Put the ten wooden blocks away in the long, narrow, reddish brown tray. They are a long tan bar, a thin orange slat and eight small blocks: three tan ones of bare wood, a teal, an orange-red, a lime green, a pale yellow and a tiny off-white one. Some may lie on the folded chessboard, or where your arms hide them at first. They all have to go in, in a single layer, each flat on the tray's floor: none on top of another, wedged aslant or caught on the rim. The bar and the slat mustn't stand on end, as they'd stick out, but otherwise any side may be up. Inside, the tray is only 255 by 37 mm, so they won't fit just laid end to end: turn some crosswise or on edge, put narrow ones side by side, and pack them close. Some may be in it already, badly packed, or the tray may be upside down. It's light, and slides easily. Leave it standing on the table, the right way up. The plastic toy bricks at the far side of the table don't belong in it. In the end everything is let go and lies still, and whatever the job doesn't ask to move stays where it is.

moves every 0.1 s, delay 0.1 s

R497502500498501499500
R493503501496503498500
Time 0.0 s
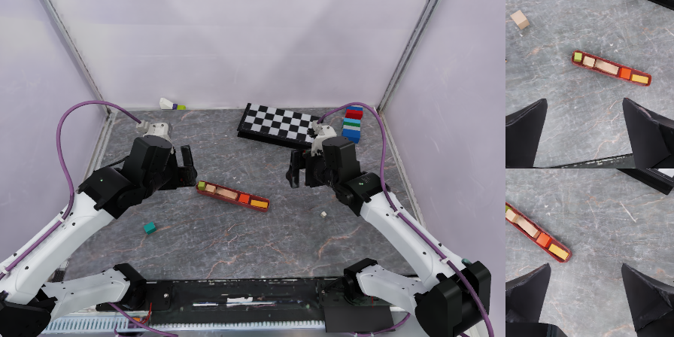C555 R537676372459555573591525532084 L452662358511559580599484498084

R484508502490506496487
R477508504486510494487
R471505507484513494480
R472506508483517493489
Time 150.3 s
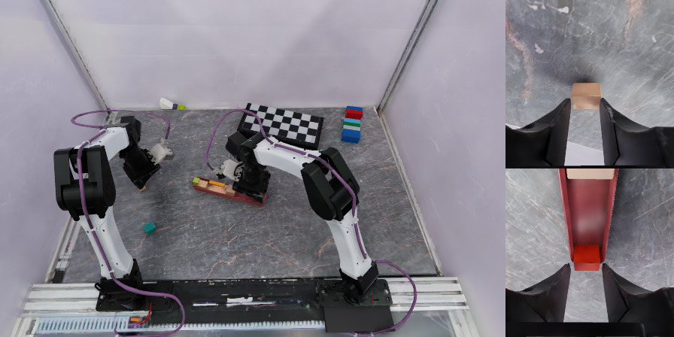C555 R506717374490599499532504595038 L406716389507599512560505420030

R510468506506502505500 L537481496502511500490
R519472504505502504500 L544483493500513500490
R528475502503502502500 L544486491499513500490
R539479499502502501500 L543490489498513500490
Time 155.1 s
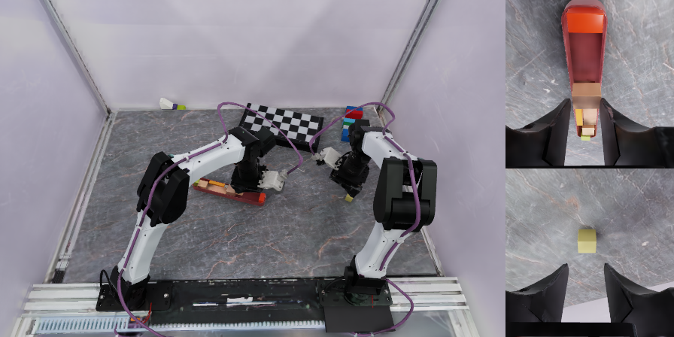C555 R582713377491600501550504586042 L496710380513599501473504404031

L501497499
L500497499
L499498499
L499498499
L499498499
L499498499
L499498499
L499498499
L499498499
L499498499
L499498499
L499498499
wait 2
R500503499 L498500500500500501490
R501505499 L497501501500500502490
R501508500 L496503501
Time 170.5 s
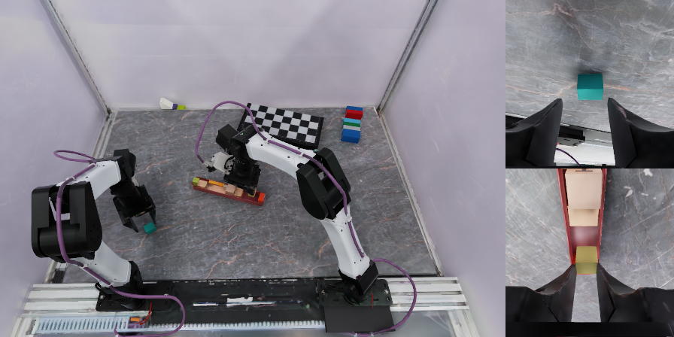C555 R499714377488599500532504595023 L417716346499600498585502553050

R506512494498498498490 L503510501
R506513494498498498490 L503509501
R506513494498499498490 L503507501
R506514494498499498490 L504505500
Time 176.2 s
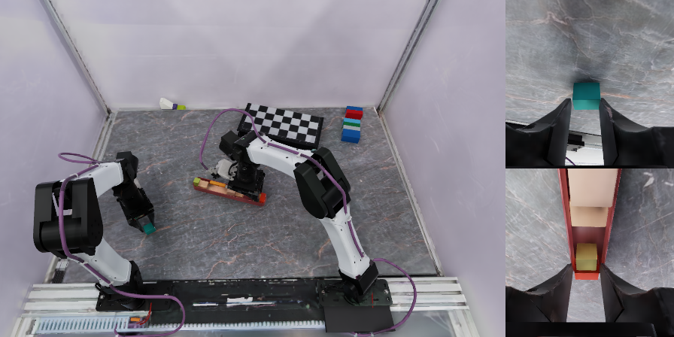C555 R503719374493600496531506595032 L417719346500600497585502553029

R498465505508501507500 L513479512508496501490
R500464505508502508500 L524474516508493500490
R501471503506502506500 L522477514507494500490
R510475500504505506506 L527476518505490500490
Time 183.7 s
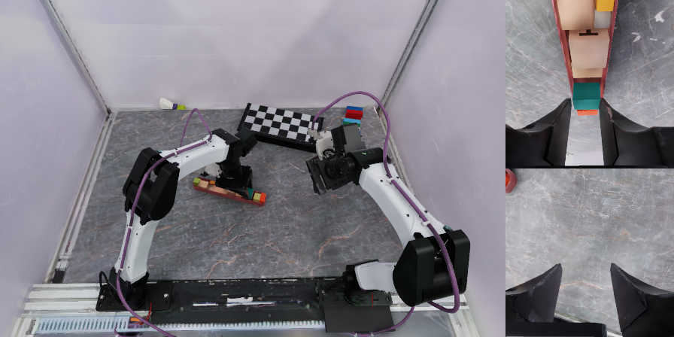C555 R554690369473586544590506543058 L496714372503600501528499596029

L499509499498500501490
L499506500
L499505500499500501490
L499503500
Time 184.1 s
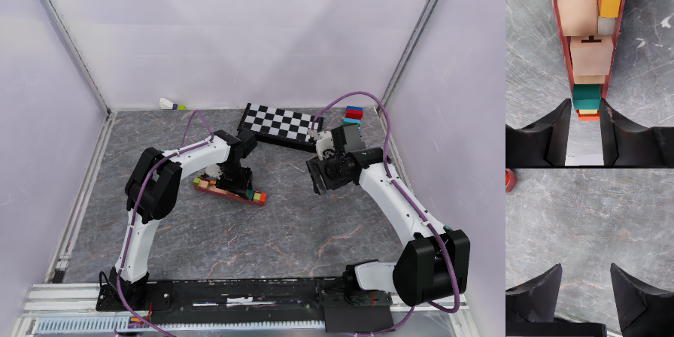C555 R554690369473586544590506543058 L496717372502600499528500596029

L499502500
hold
hold
hold
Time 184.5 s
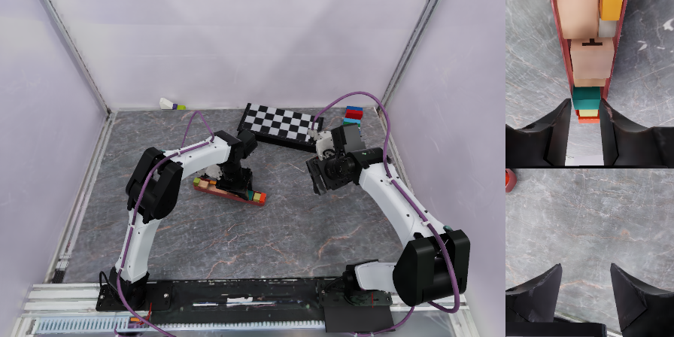C555 R554690369473586544590506543058 L496717372502600499528501596029

L499500500499500500514
L500499501500500500510
L500499501500500500508
hold
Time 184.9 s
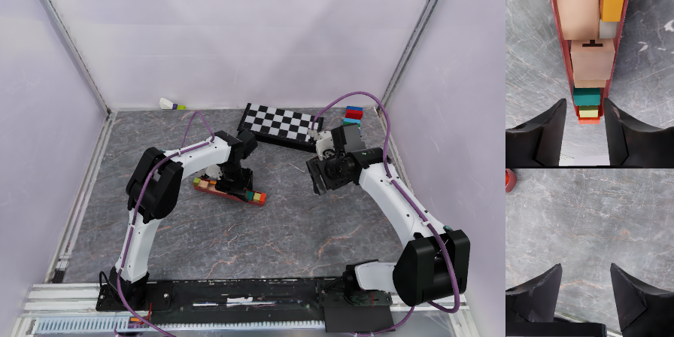C555 R554690369473586544590506543058 L496718372502600498528501596040

L500498501
L500498501
L500498501
L501491503502500498500
L502483504503500497500
L503477505505500496500
L504470506506500495500
L503467505506501495500
L501464506507502495500
L493460504507508497500
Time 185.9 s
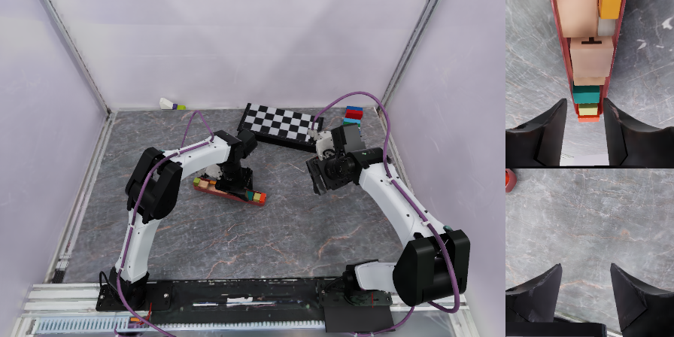C555 R554690369473586544590506543058 L497716372503600500528500596039

L486457502507514499500
L477456499507521502505
L469456498508525505505
L462459498508528507507
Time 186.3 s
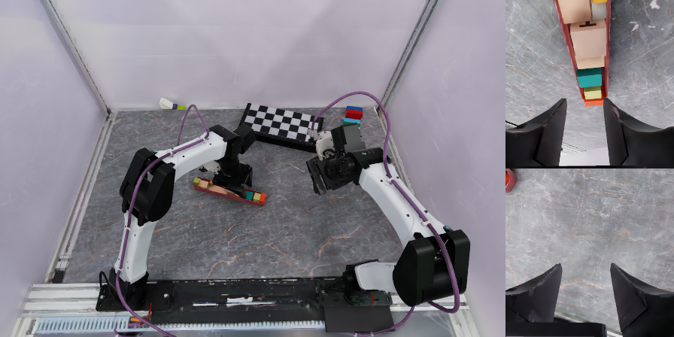C555 R554690369473586544590506543058 L493708371503600501542498591043

L459461498509529509500
L458464498510530509505
L458466497510531509500
L458467497511531508505
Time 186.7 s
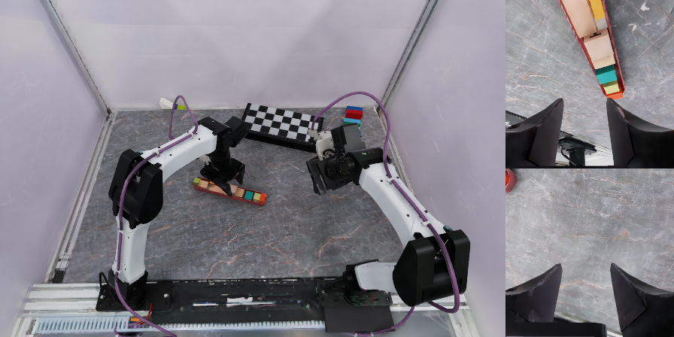C555 R554690369473586544590506543058 L484701370497600506564497577049

L456471496511531509500
L454477494510531510505
L453481494510531510500
L454483494511530510506
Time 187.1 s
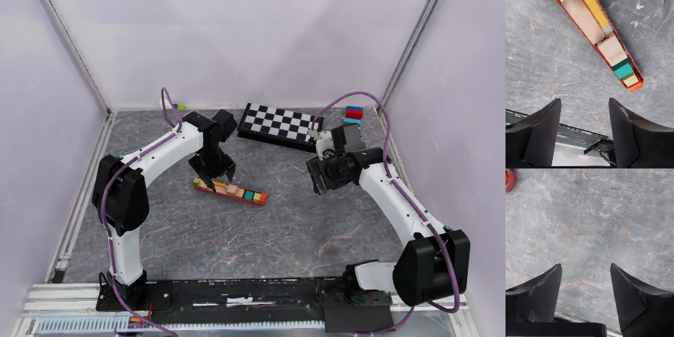C555 R554690369473586544590506543058 L475694369495599514581496559053

L455483496512530508500
L458482500514530507505
L460482503515531505500
L461484504516531505500
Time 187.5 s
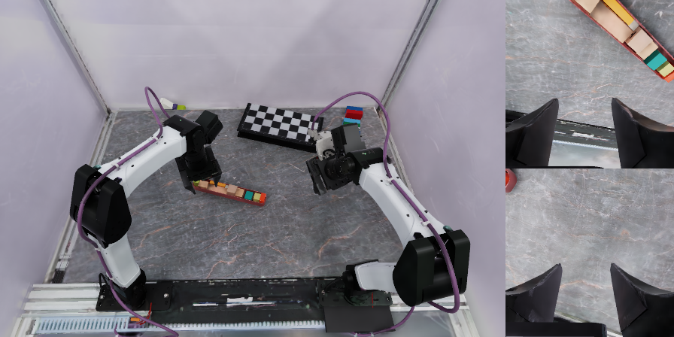C555 R554690369473586544590506543058 L463691365494598521594499535059

L462486504516531504500
L463488504517531504500
L464488505517531503500
L466489505517531501500
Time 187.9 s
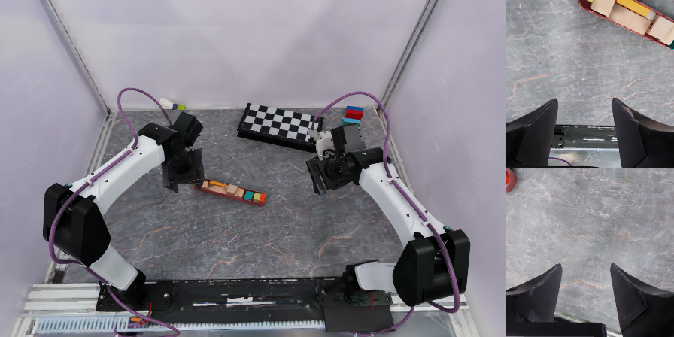C555 R554690369473586544590506543058 L451688364498595531600500508060

L469490505516531500500
L480493506513524499500
L484495506513523499500
L488497507512521498500
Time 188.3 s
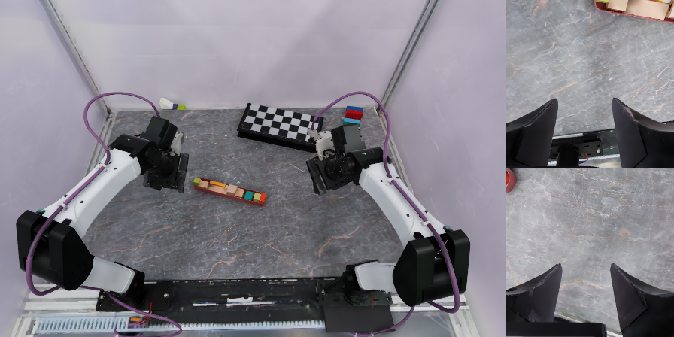C555 R554690369473586544590506543058 L441685363505592540599501485060

L486498505511520498500
L489496506510516498500
L493497507510514498500
L496500506509513498500
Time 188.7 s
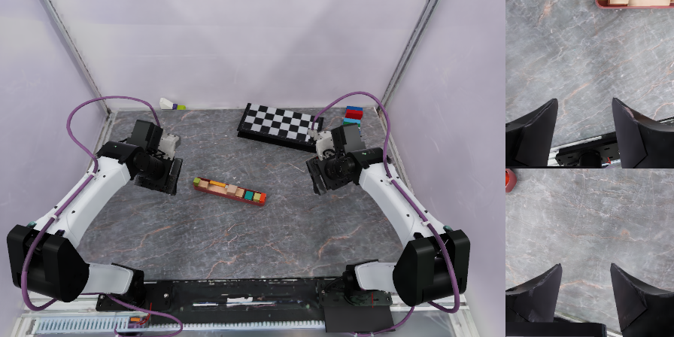C555 R554690369473586544590506543058 L436686363513589543595501469060

L495503505508511498500
L494502506509510497500
L497502507509508497500
L499502508508506498500
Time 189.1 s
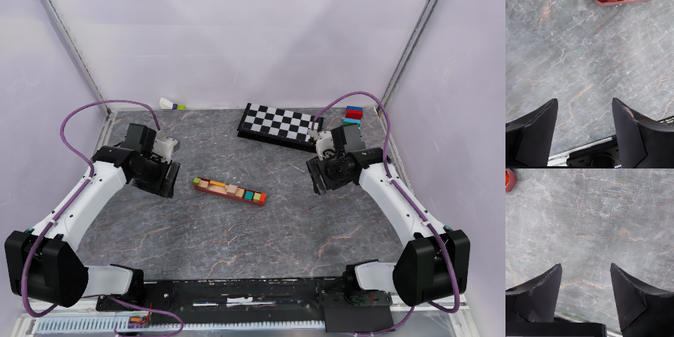C555 R554690369473586544590506543058 L434688362517589543593501462060

L502500508507505498500
L502499508507504498500
L502498507506503498500
L501499507506502498500
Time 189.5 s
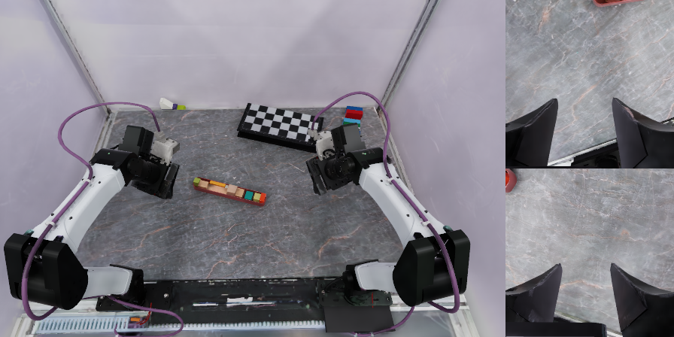C555 R554690369473586544590506543058 L434689362518588544591501460060

L501498507506501498500
L501498506506501498500
L501497506505501499500
L501496505504501499500
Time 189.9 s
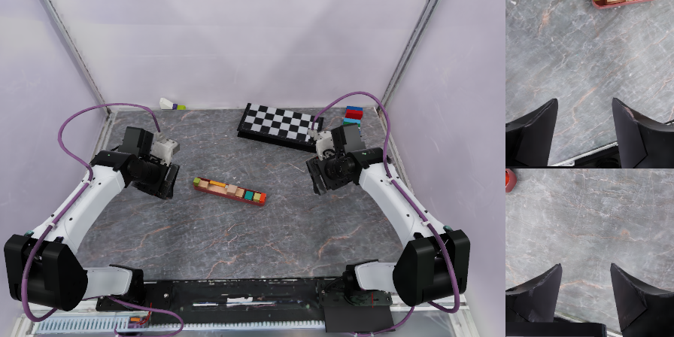C555 R554690369473586544590506543058 L434689363519587546591501459060

L500497504
hold
hold
hold
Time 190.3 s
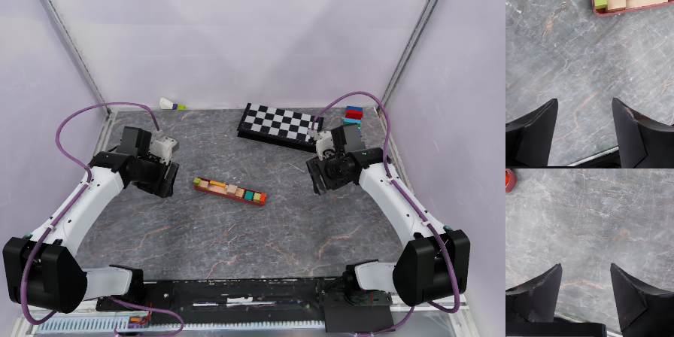C555 R554690369473586544590506543058 L434688364520585548591502459060

hold
hold
hold
hold
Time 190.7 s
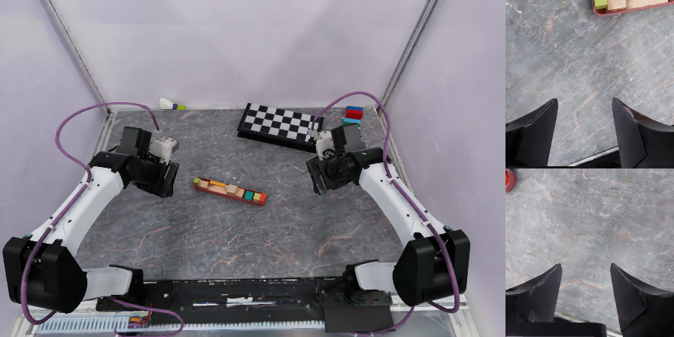C555 R554690369473586544590506543058 L434688364520585548591502458060

hold
hold
hold
hold
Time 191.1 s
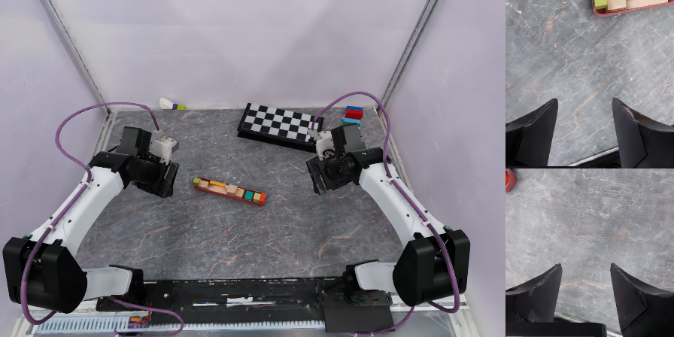C555 R554690369473586544590506543058 L434688364520585548591502458060

hold
hold
hold
hold
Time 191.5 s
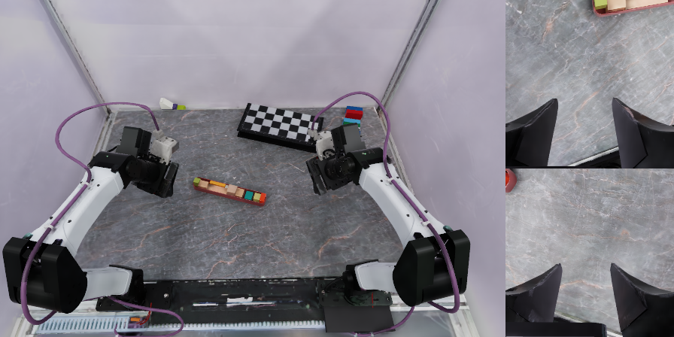C555 R554690369473586544590506543058 L434688364520585548591502458060

done
